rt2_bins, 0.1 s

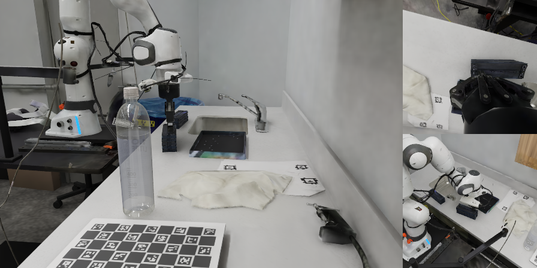R 402 -154 82, -1 -1 -100, -20 98 -1, 4. Camera 635 -1264 387, -10 95 -28, 99 11 -1

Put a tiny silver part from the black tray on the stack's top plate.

0 128 128 128 128 128 128 255
